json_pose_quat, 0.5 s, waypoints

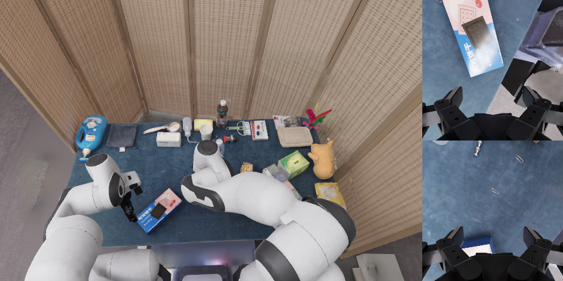R 369 -1 180, 5 7 -100, -85 -53 -8, 85. L 237 284 186, -20 -14 -97, -84 -49 24, 85. Camera -89 -22 1199, 56 -2 -83, 0 -100 2
{"right": {"position": [0.369, -0.001, 0.180], "rotation": [0.042, -0.873, 0.485, -0.008], "gripper": 0.085}, "left": {"position": [0.237, 0.284, 0.186], "rotation": [0.111, 0.861, -0.494, -0.051], "gripper": 0.085}}

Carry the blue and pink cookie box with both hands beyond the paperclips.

{"right": {"position": [0.386, 0.090, 0.124], "rotation": [0.052, -0.918, 0.393, 0.004]}, "left": {"position": [0.204, 0.295, 0.131], "rotation": [0.168, 0.906, -0.387, -0.045]}}
